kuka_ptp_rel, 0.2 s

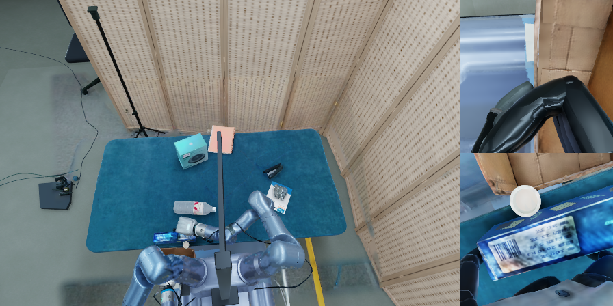R joints 83 -116 18 -93 -22 50 -84, 227 173 27, 5 -2 -100, 31 95 0, 105, tips 10 68 137, 5 159 139, -8 82 87, -26 81 81, -40 82 67. L joints 40 -107 14 -75 107 88 60, 32 256 -34, 2 -12 -99, 100 2 2, 3, tips 11 104 97, 31 109 128, 33 87 88, 41 86 64, 54 83 52. Camera -186 -7 1378, 55 -4 -84, -5 -100 1

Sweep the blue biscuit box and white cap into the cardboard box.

R: PTP_REL {A1 1.66, A2 -2.51, A3 0.71, A4 0.02, A5 1.26, A6 2.73, A7 -1.15}
L: GRIP(0.0)
